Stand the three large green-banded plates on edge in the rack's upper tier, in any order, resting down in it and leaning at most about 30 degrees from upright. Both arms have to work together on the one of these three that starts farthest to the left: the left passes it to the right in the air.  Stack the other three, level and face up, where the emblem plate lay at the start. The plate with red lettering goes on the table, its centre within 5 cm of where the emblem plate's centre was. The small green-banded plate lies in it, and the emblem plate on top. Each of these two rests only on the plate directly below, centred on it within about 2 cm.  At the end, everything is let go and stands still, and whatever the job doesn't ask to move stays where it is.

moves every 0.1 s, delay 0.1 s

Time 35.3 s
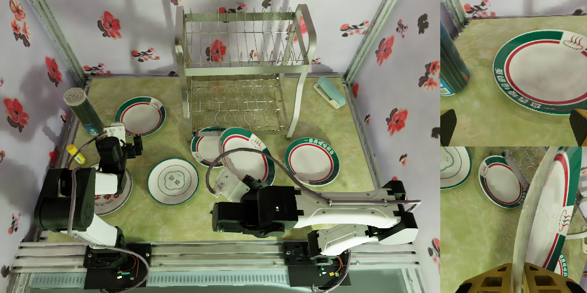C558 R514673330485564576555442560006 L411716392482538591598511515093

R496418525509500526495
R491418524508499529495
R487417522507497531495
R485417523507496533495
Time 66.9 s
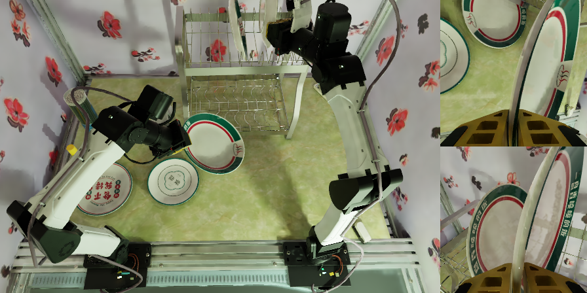C558 R527617414444520581583509555006 L476669355547583530582446519007

R494492508508497502494
R493492507508497502494
R494492507507497502494
R494492506507498501494
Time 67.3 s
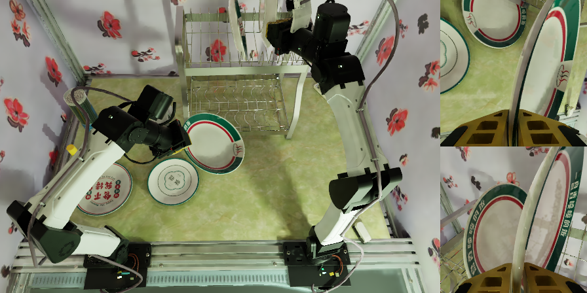C558 R527618416444519581583509555006 L476669355547583530582446519007

R496490505507498501494
R497491504506499501494
R498493503504499501494
R499496502
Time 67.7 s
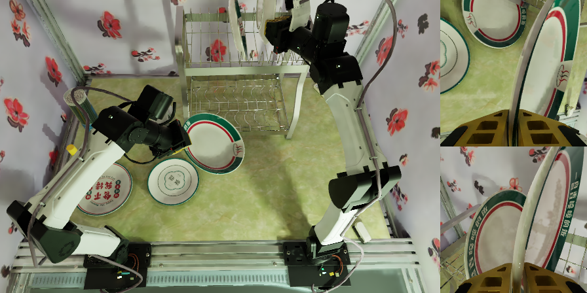C558 R526617417442516580582508557006 L476669355547583530582446519007

hold
hold
hold
hold
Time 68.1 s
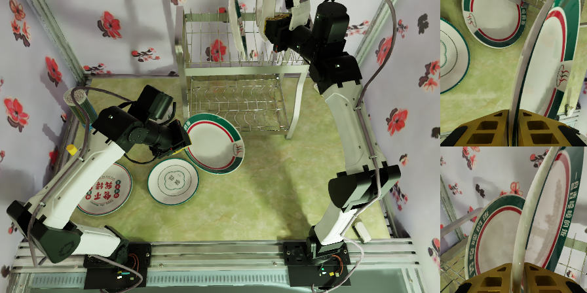C558 R526616417442513580581507558006 L476669355547583530582446519007

R500504500501501500494
R500508501
R500514500
R501512496
R502506492503501500494
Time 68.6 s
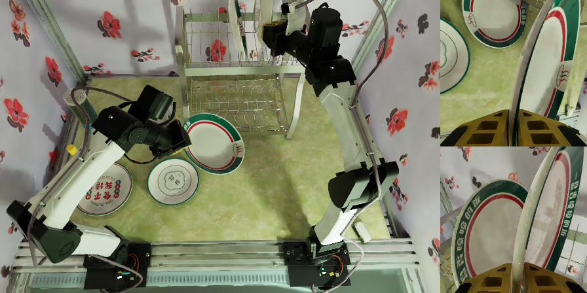C558 R525624420442517580581508558006 L476669355547583530582446519007

R503498488504501500494
R504501483502500499494
R503515483497500497494
R503514485496500497494
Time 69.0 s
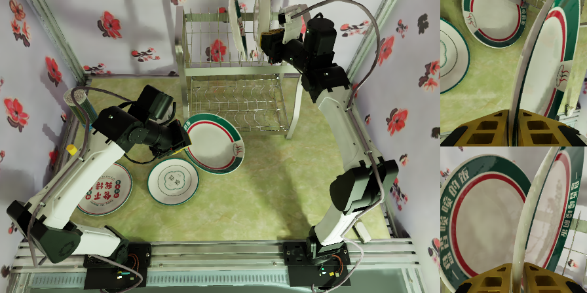C558 R525630420442517580582507557006 L476669355547583530582446519007

R502513488493500496494
R500514491491500495494
R500512492490500494494
R499510493489500494494
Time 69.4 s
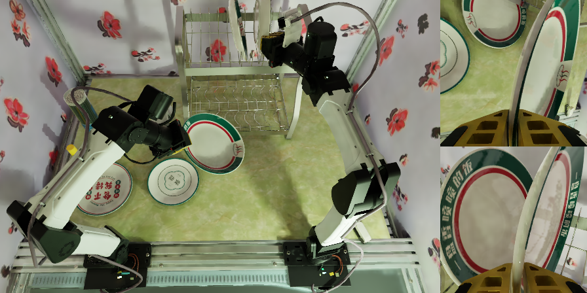C558 R526631419442518580581506558006 L476669355547583530582446519007

R499506496491500495494
R499504498493500496494
R496506497494501489494
R492509496494501483494
